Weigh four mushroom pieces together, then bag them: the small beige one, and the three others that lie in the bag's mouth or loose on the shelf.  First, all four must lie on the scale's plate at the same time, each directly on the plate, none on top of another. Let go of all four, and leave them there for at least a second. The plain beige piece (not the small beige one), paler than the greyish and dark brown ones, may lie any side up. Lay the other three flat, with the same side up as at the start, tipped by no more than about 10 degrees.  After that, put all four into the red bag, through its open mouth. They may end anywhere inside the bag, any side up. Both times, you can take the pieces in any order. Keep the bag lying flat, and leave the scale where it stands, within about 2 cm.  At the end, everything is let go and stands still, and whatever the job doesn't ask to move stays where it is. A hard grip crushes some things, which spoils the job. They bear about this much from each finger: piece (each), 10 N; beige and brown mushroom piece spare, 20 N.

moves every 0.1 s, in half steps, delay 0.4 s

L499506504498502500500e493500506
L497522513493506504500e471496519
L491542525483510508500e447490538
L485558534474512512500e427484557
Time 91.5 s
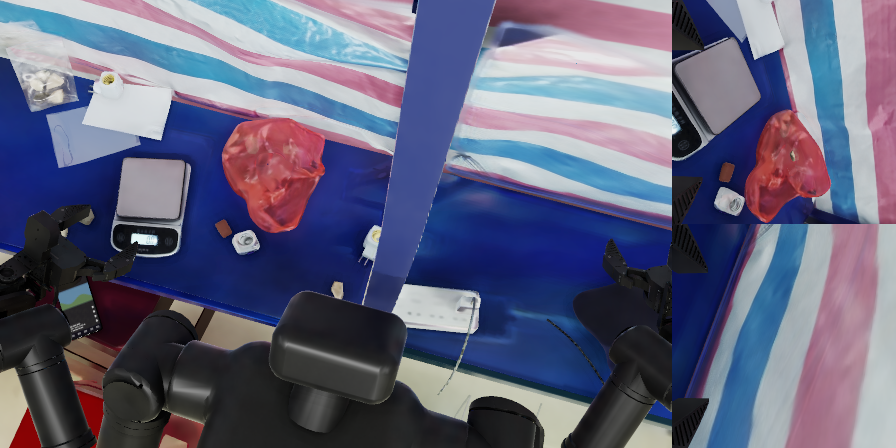C571 R631852369492559581599498512108e582840257 L401856375549558565580501440108e403836260

L478568538469514517500e414474574
L465574536464516524500e412462585
L448574532462514531500e416452590
L432562527465510534500e424446591
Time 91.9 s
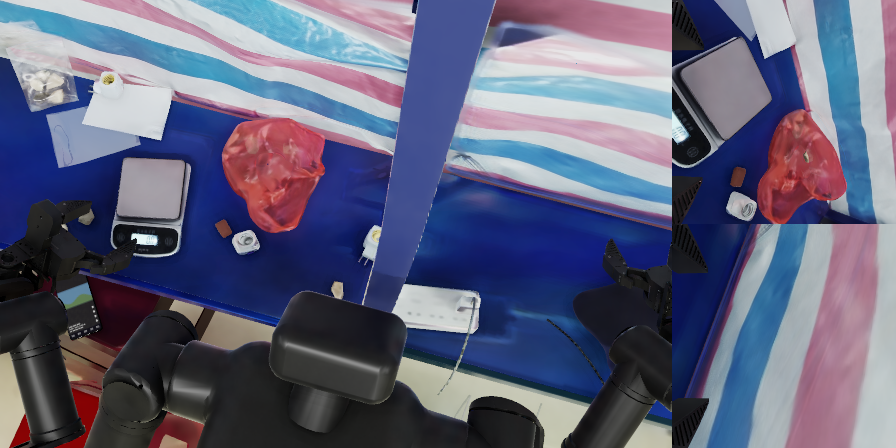C571 R631852369492559581599498512108e582840257 L398864379549567556576498435108e395833267

L423548521467506536500e439442583
L422532517472502533500e451446574
L433518513479502527500e467456556
L456510506487500517500e481472535
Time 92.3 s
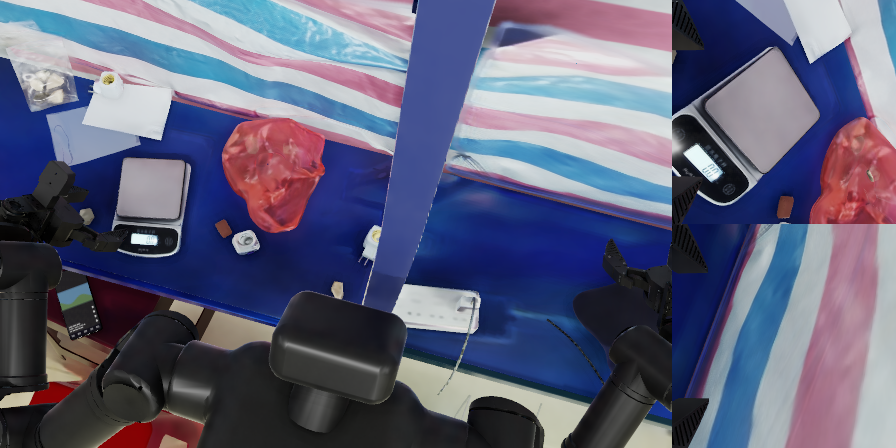C571 R631852369492559581599498512108e582840257 L388878386536588532571497429108e379825284

L482504502495500507500e493488514
L496502501
hold
hold
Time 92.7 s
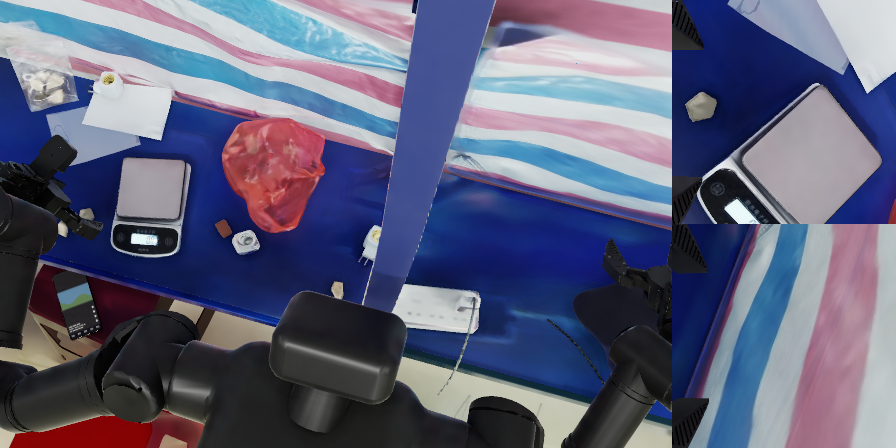C571 R631852369492559581599498512108e582840257 L374882389518597518570500429108e371817295

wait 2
L498502500500498500478
L498504498500494500478
L498506498500492500460
L502508500500494500469
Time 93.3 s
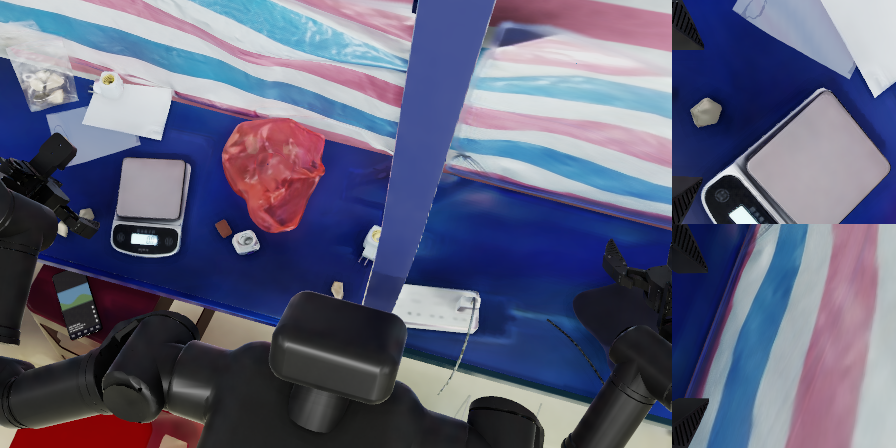C571 R631852369492559581599498512108e582840257 L374882389517597517570500429108e370816296

L502506502500494500460
L500506500500494500471
L500512500500496500481
L502518500500498498492
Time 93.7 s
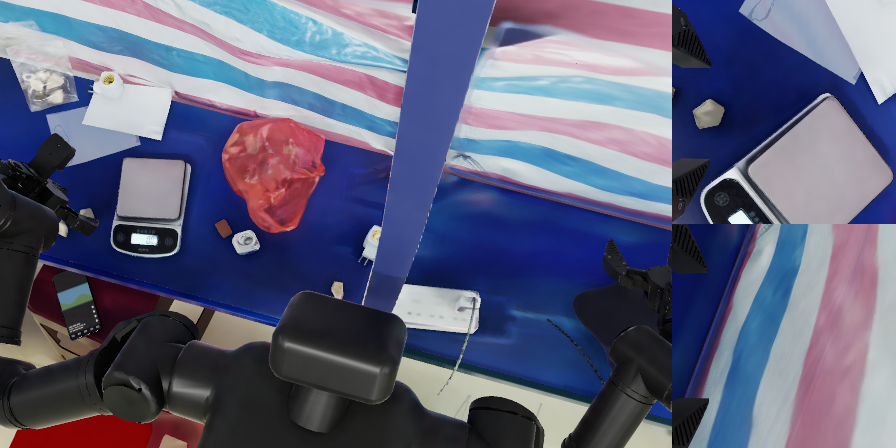C571 R631852369492559581599498512108e582840257 L373883389516597518573500432071e370816296

L502522500
L502524500
L504520499
L504516499
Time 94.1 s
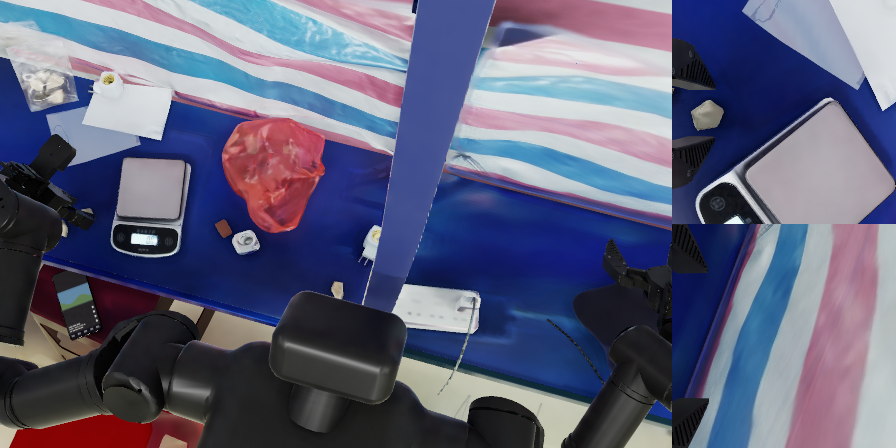C571 R631852369492559581599498512108e582840257 L373885389515597518575500434044e371817297

L502508500500500500486
L502504500500500500486
L502502500500500500489
L502502500500500498495
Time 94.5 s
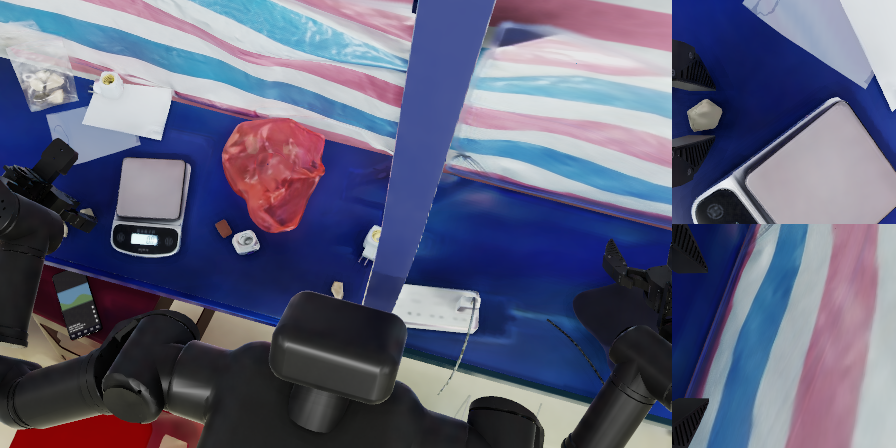C571 R631852369492559581599498512108e582840257 L373889389515597518575500434043e372818297

L502490500
L502480500
L502472500
L502470500
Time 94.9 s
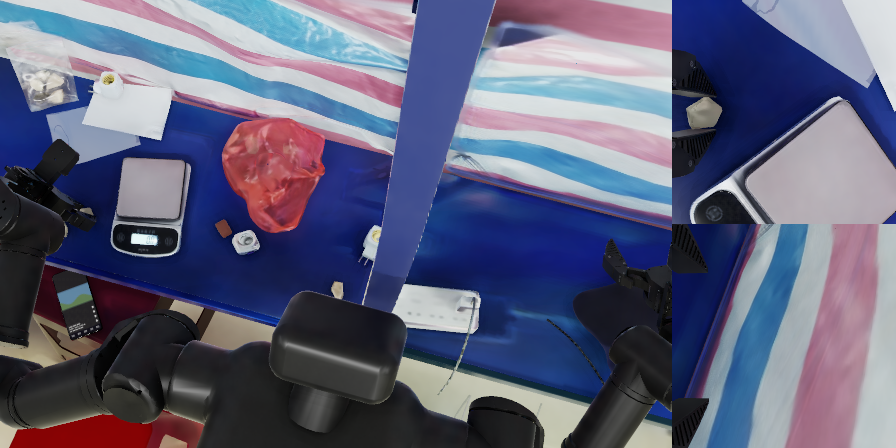C571 R631852369492559581599498512108e582840257 L373890389515597518575500434031e372818297

L500470500
L498470502
L500472500
L500472500
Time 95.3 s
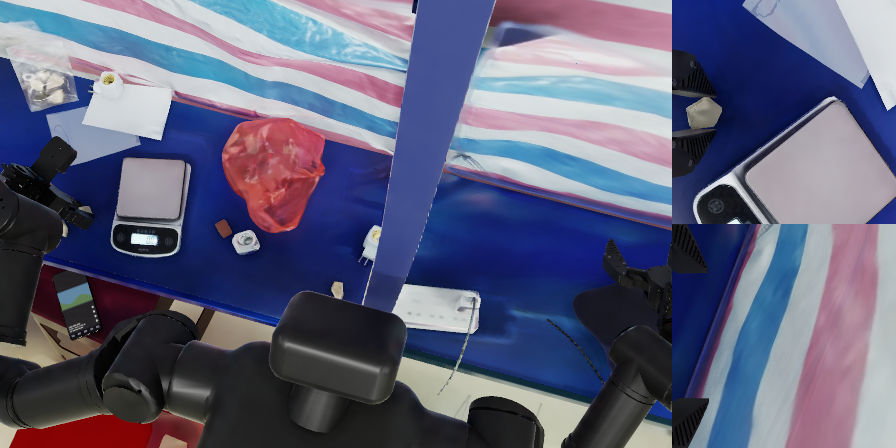C571 R631852369492559581599498512108e582840257 L373885389516597518575499434031e371817297

L500472500
L498472502
L500472502
L500470500
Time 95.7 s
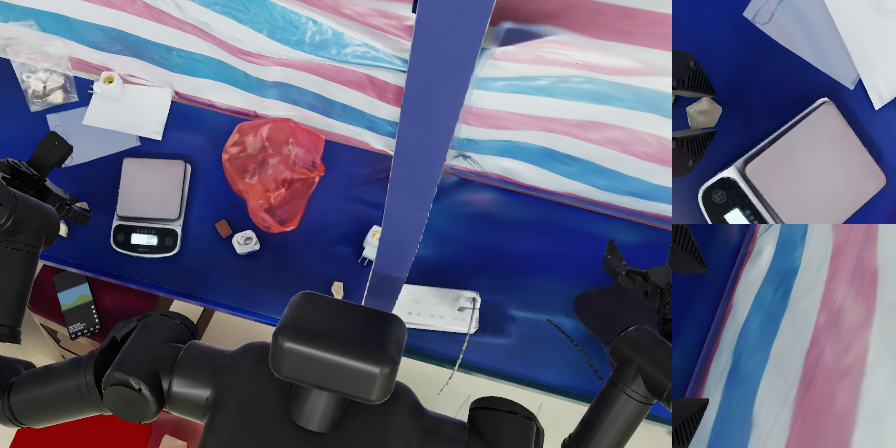C571 R631852369492559581599498512108e582840257 L373880389516597518575499434031e370815297

L500482500
L500494500
hold
hold
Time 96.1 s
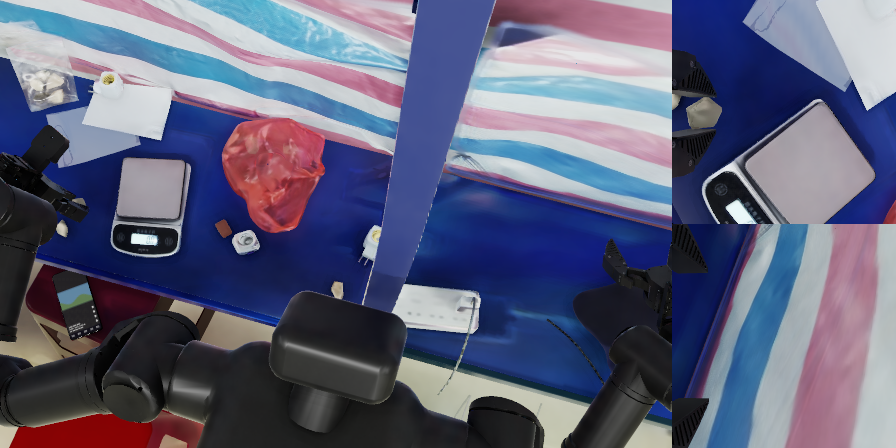C571 R631852369492559581599498512108e582840257 L373874389516597518575499434031e369814297

L510500506500504500500e501502504
L534506523502516498500e503504522
L563510543501530496500e506504544
L580510556501540496500e510502563
L587506561501548496500e510498572
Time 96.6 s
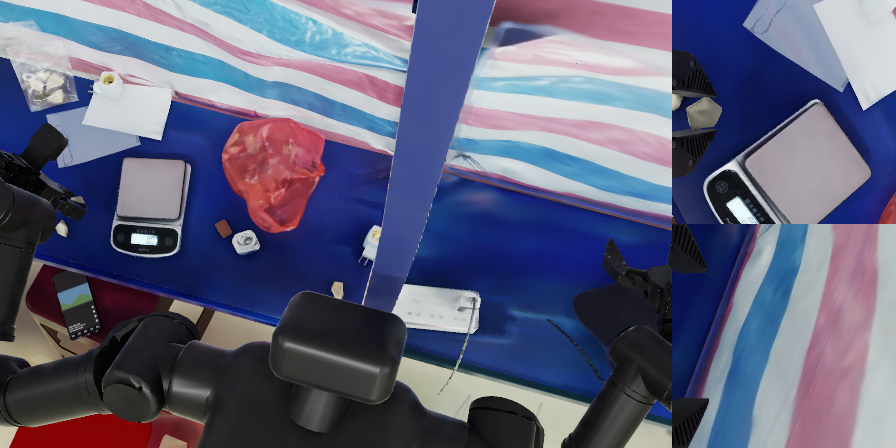C571 R631852369492559581599498512108e582840257 L373874389516597518575500434031e369813299

L580502556500548498500e510490574
L564498547500544502500e509482568
L545494537501540504500e508480556
L528492526499530504500e506482544
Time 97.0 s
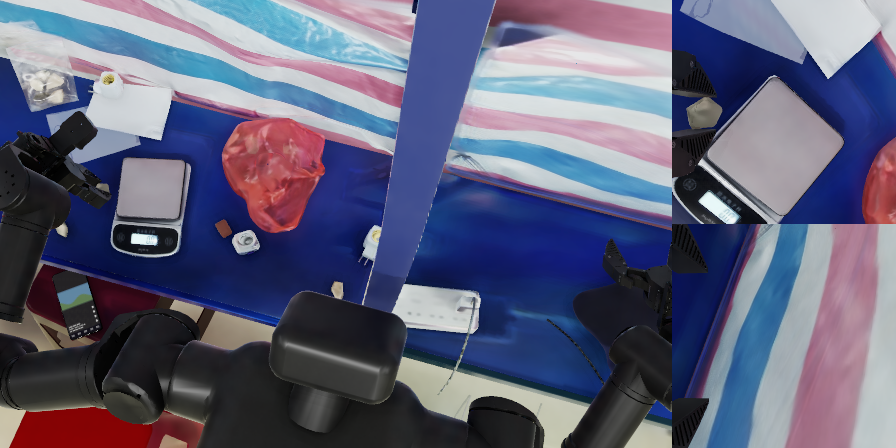C571 R631852369492559581599498512108e582840257 L388876400523596513553499415031e370813308

L514494515498518502500e504486526
L506496507500506500500e500494510
hold
hold
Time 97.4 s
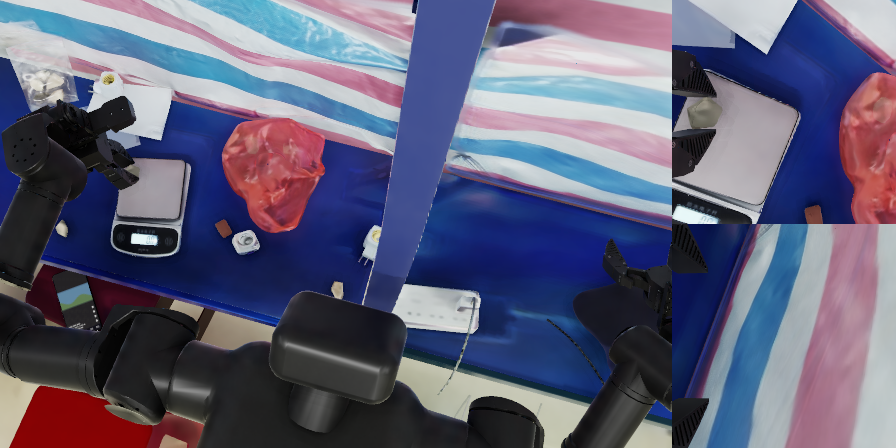C571 R631852369492559581599498512108e582840257 L398875407523597507528500404031e372810319

hold
hold
hold
hold
